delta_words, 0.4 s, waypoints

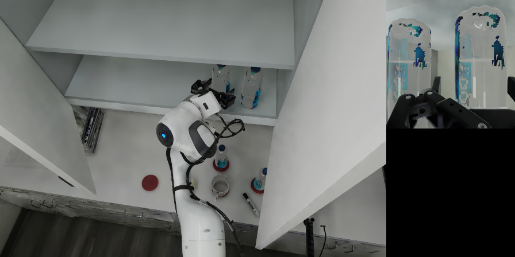R 53 767 614, 52 37 77, -83 0 55, 88. Camera 1408, -6 87 50, 100 7 0

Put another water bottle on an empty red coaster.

R right 3 up 6 away 19 tipaway 1 ccw 1 tipright 1 close 1
